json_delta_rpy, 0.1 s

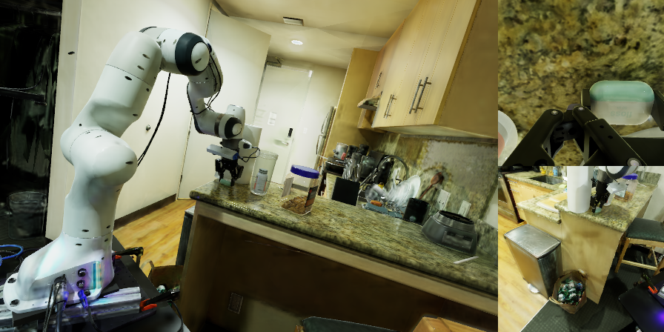R 605 189 11, 14 4 -99, -26 96 0, 60. Camera -201 -675 341, 72 67 -19, 70 -69 22

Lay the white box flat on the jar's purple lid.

{"arm": {"rotation": {"roll": 0.0, "pitch": 0.1, "yaw": -0.1}, "grip": 0.23}}
